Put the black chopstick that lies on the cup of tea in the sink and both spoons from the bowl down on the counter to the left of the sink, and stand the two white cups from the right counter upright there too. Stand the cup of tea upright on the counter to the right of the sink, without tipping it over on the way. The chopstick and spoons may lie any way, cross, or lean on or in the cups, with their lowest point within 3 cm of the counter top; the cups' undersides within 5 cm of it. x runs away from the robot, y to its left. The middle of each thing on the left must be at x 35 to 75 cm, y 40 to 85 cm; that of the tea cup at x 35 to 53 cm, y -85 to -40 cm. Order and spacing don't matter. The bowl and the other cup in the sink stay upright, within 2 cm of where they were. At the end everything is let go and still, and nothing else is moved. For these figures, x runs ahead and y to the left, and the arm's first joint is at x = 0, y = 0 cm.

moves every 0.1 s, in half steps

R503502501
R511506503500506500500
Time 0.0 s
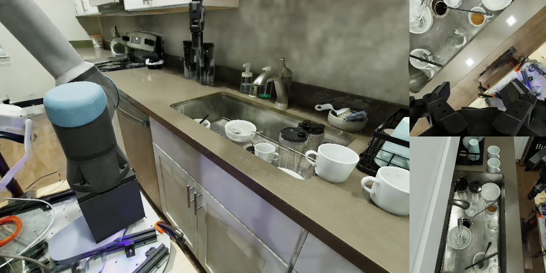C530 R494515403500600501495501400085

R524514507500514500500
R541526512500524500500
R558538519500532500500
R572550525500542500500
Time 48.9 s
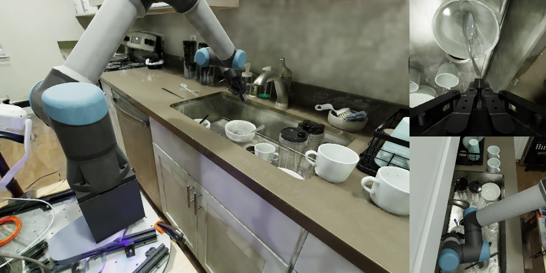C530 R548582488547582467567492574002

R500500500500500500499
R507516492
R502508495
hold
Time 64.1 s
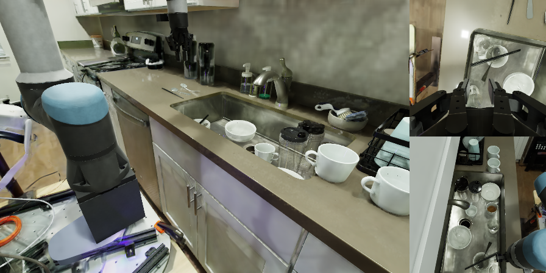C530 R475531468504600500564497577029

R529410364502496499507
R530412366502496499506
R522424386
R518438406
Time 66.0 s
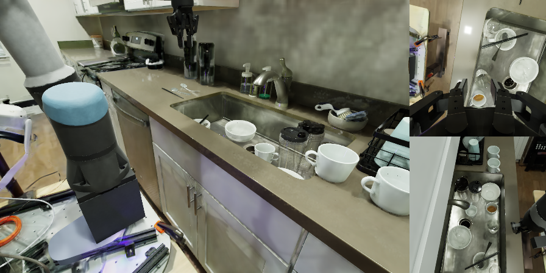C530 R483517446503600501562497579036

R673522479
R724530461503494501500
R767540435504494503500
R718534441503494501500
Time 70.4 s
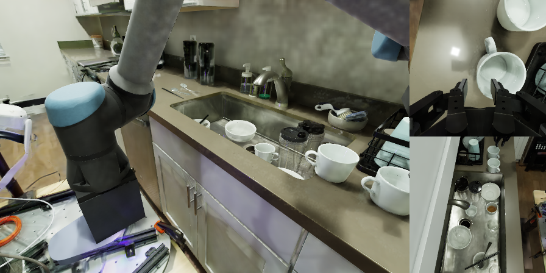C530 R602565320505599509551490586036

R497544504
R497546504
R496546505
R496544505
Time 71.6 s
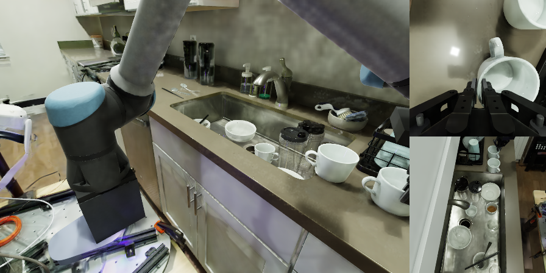C530 R602574320505599509550490586007

R497502504500500500494
R497502504500500500493
R497502504501500502493
R497502504
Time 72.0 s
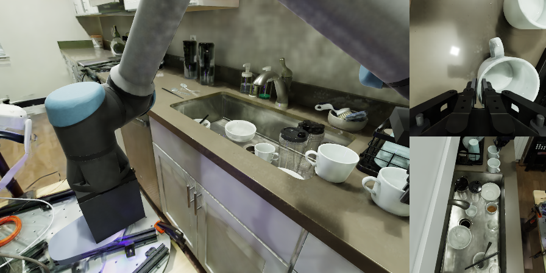C530 R602574320505599509550490586007

R497502504
R497502504
R496502502
R498476501
R498450501
R498418501
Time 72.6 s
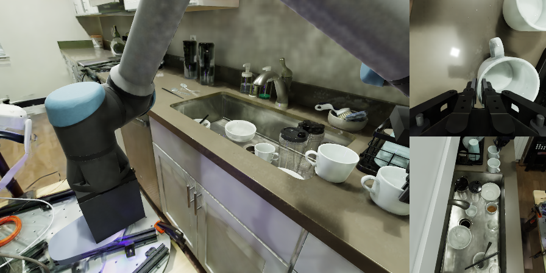C530 R602573321504599509550490586007

R500390500
R494370510
R485356519499498498493
R458356548499492498493
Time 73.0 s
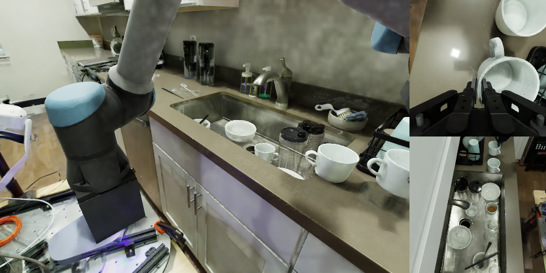C530 R601563321504599510550490586007

R432360573498488496493
R413366595498484496493
R425398579499488498493
R418404588499486498493
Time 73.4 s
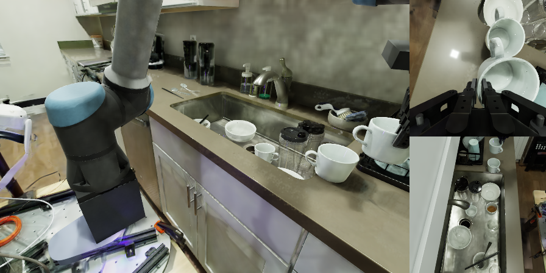C530 R592546331504599510545490589007

R412404593499486498493
R401396603499484498493
R420416584499486498493
R414412589499486498493
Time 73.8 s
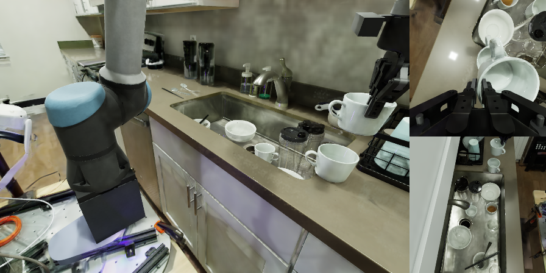C530 R582536343503599510540490591007

R410408594499486498493
R399400604499484498493
R418416583499486498493
R413412588497486499493
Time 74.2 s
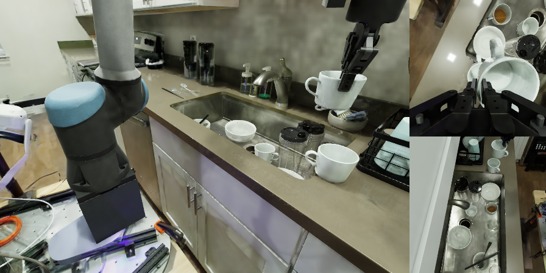C530 R572526354503599510534490593007

R409410592497486499493
R399400604498484501493
R419418585500486500493
R412414590500486500493
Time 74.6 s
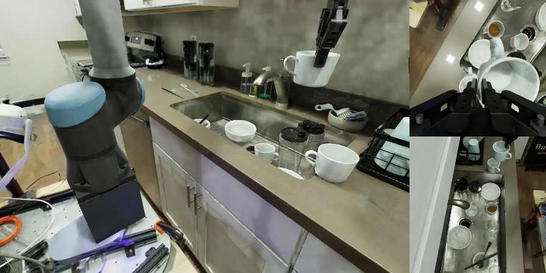C530 R561516365502600509528490595007

R407410593499486498493
R404406600499484498493
R398402602499484498493
R411412589499486498493
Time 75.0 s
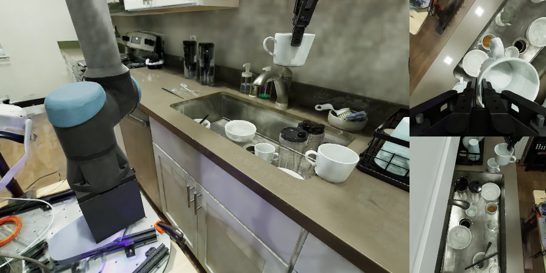C530 R550507377501600510522491597007

R426424574499488498493
R450444550499492498493
R467462531
R482474517
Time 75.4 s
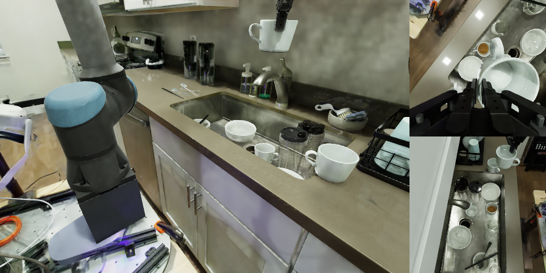C530 R544501384500600509518491598007

R490482507
R495486503
R496486500
R497488499
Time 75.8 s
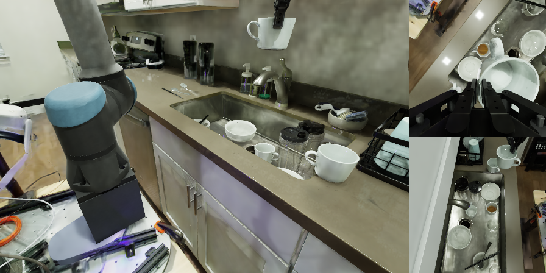C530 R543500384501600509518491598007

R497492499
R500494500
hold
hold
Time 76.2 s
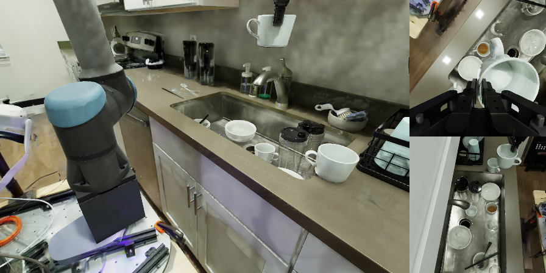C530 R542498384501600509518491598007

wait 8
R501506506
R504512529500498500493
R506524565500494500493
R507538610500490500493
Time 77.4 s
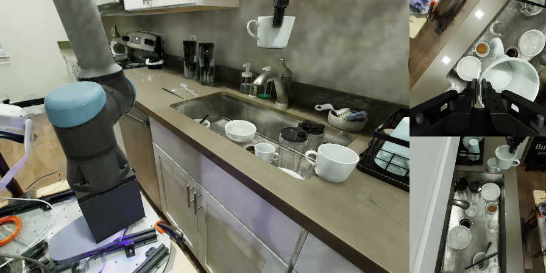C530 R543499388501600509517491598007

R501554658500486500493
R491572707500482500493
R470588752500478500493
R471572707500482500493
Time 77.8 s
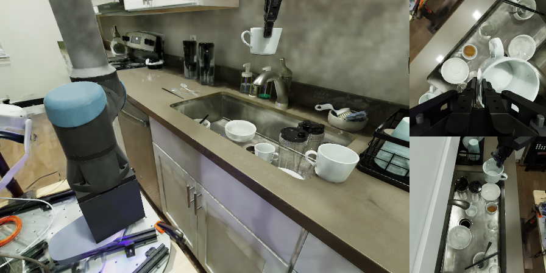C530 R543507410501600509510491599007

R444584737500480500493
R412596763500478500493
R421580715500482500493
R383596747500478500493
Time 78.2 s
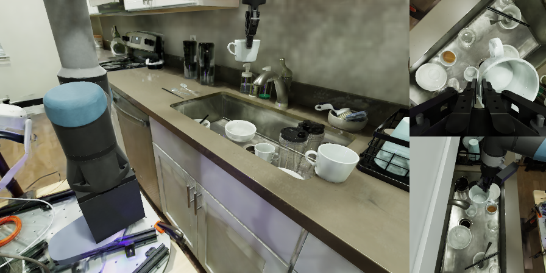C530 R535517439500600509501491600007

R405572681500484500493
R360590716500480500493
R388570663500486500493
R336590702500482500493
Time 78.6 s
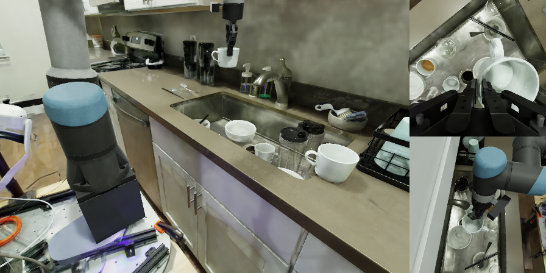C530 R521527463499600509494491599007

R369570653500486500493
R312592683500482500493
R349572638500486500493
R292592662500482500493
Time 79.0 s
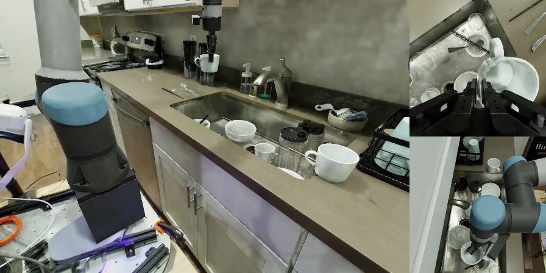C530 R502536484499600509487491599007

R336570621500486500493
R281590637500482500493
R329570599500486500493
R278586611500482500493
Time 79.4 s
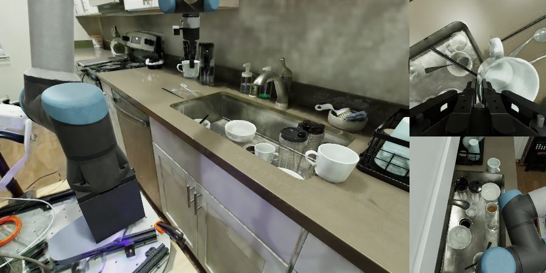C530 R479546500498600509480491598007

R239598607500480500493
R283580583500484500493
R261586575500484500493
R258586558501484502493
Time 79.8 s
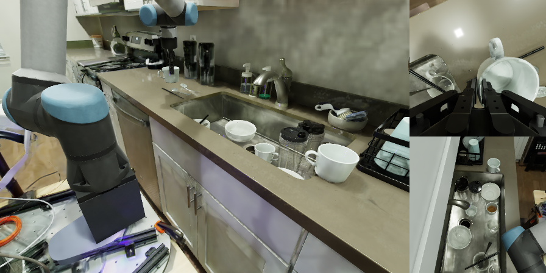C530 R451556511497600509473490596007

R312568540501488502493
R316566529501488502493
R340556520500490500493
R371546513500492500493
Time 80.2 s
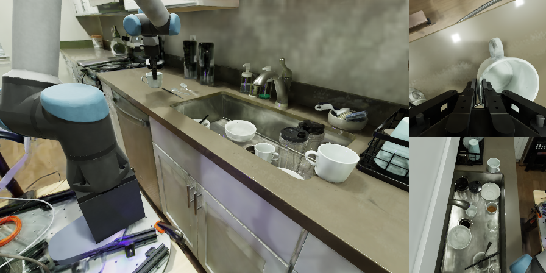C530 R429564516496599509468490594007

R409532508
R445520503
R471510502
R487506500
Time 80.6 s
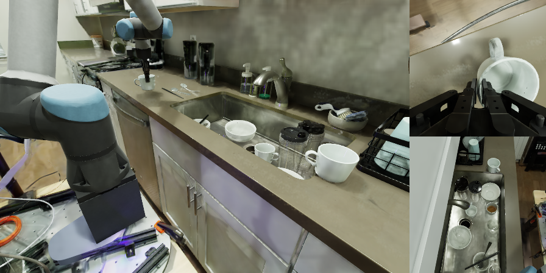C530 R420567516496600509467490594007

R496502500
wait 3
R502510499
R502520499
R500530500
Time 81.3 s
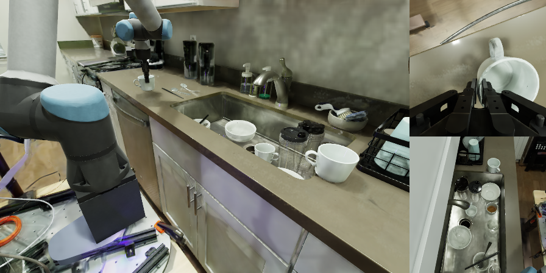C530 R420568516496600509466490594007

R500536500
R500538500
R500536500
R500528500
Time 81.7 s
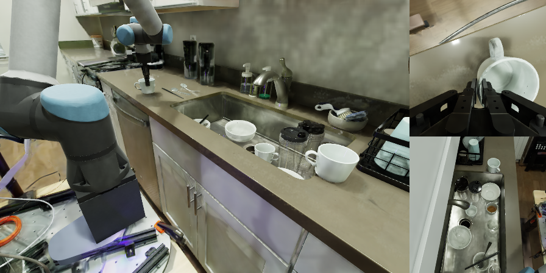C530 R420572516496600509467490594007

R502518499
R502510499500500500529
R502506499500500500529
R500502500500500500529
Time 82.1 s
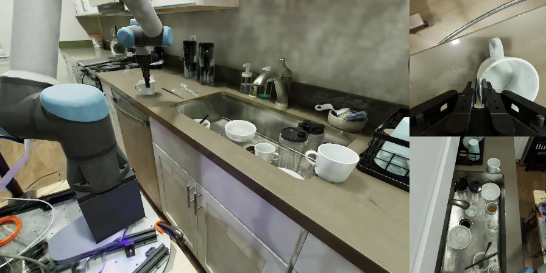C530 R420574516496599509467490594013

R500502500500500500529
R502502499500500500517
R501502497
hold
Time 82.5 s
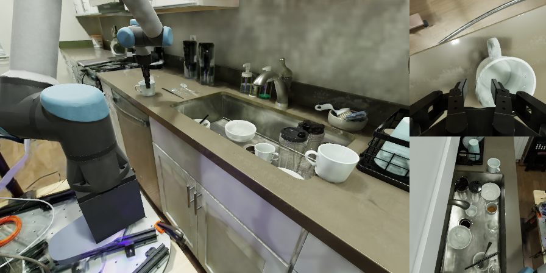C530 R420574516496599509467490594036

hold
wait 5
R501472502
R501448502
R515416490
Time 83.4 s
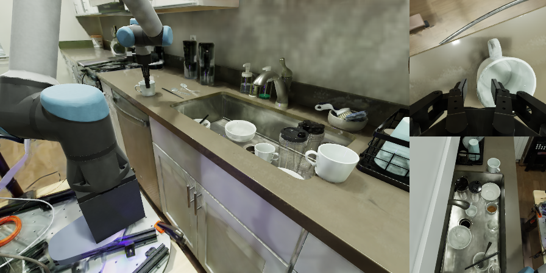C530 R420572516496600509466490594036

R529392478500504500500
R552388458497506499500
R570392444496508500500
R570410444496508500500
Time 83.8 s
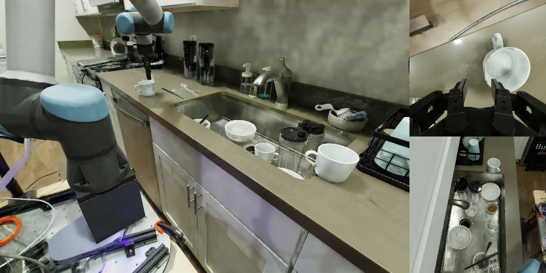C530 R425560512496600508468491594036

R565428447496508500500
R545452462497506499500
R530470475
R517482484
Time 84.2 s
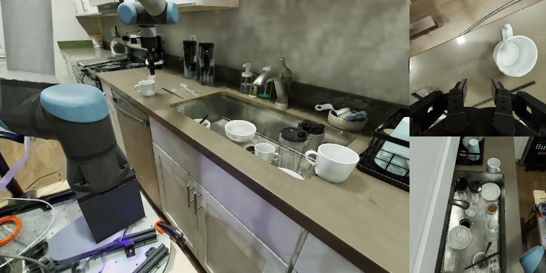C530 R431554507497600507471493595036

R509490491
R504492495
R501494497
hold
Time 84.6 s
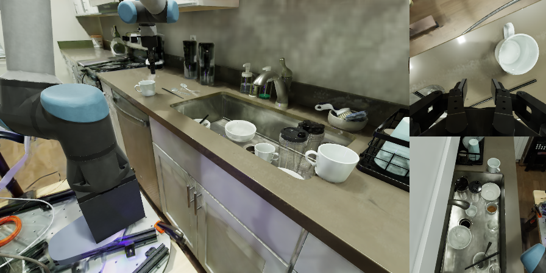C530 R432553506497600507471493596036

hold
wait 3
R513508500
R554524496499502498500
R619550486498506496500
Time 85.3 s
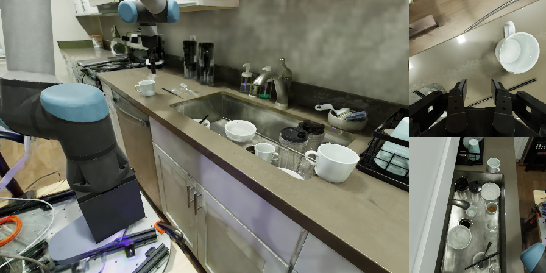C530 R434553506497600507471493596036

R693582466495510496500
R766614436494516494500
R725598440494512497500
R763616406493516495500
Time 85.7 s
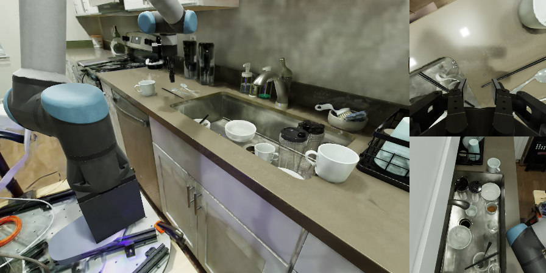C530 R460563501500600505476495597036

R694590422494512497500
R738610381491514496500
R681586402494512497500
R724610352491514496500
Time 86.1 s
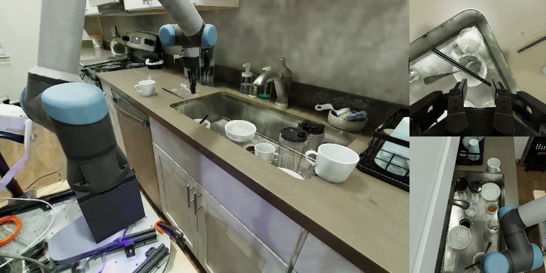C530 R486575489502600502481498598036

R670586381492512498500
R707608327490516499500
R655584362491512500500
R679602310489514501500
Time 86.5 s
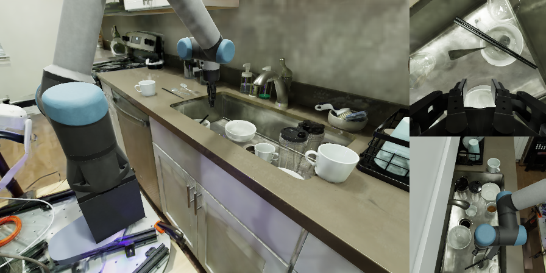C530 R509586472503600499487502599036

R632580349491512500500
R648594302489514501500
R607572345494510501500
R615584304492514502500
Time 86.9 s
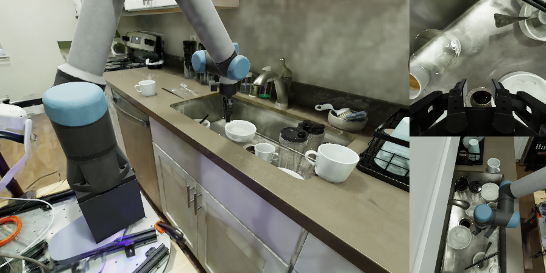C530 R526595451503600495492505600036

R610590282490514503500
R583574321493512504500
R572572318493512504500
R555562336493510504500
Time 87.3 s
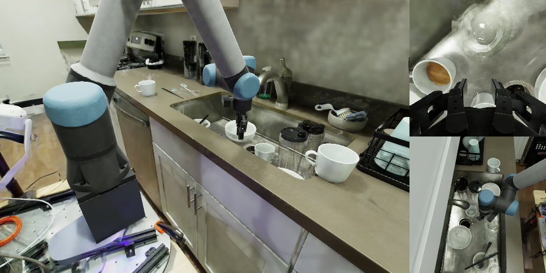C530 R537604429501600492498508600036

R541552365495508503500
R526538404495506503500
R513524441
R505516468
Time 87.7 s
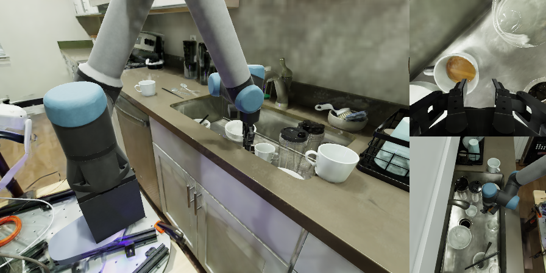C530 R541608416500599490500510599036

R500510484
R500508491
R500506496
R499506498
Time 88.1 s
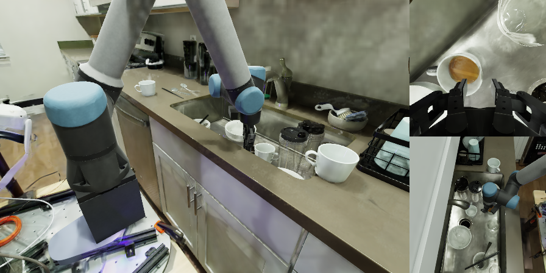C530 R541609414500599489501511599036

R499504498
hold
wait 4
R501510502
R500520500
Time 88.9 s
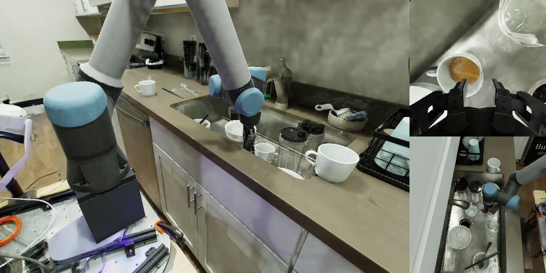C530 R541610414499599489501511599036

R500530500
R500536500
R500540500
R500542500
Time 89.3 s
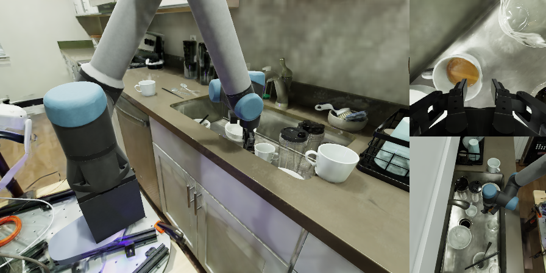C530 R541614414499599489501511599036

R500544500
R502544499
R502542499
R502538499
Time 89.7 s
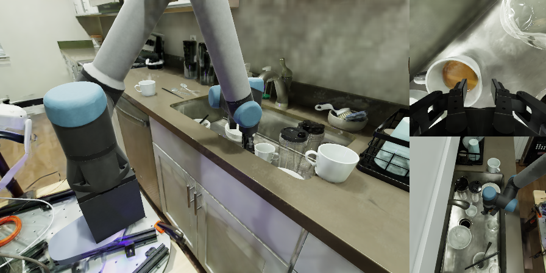C530 R541619414499599489501511599036

R503528501
R503518501
R504510500502500499464
R504504500502500499464
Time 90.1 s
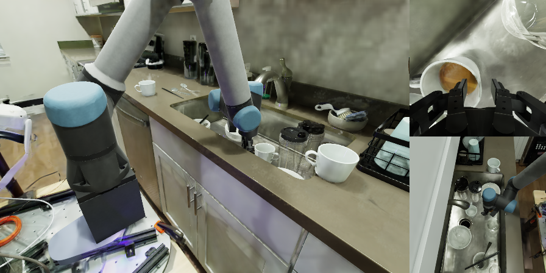C530 R541622414499599489501511599036

R504502500502500499464
hold
R501500502500500500480
R498498501500500500492
